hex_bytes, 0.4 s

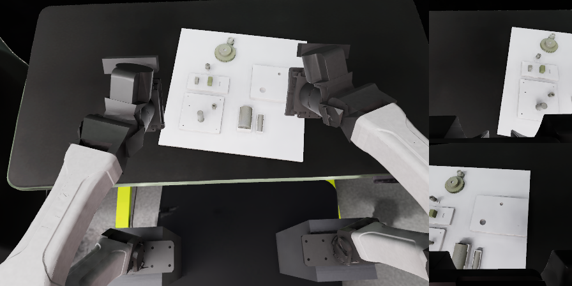R 190 653 330, -6 78 62, 100 7 1, 40. L -145 626 296, -3 72 70, 100 1 3, 30. Camera 786, 0 94 35, 100 0 0

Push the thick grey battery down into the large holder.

7FB8E07728168C27CF74D800800800800800800973
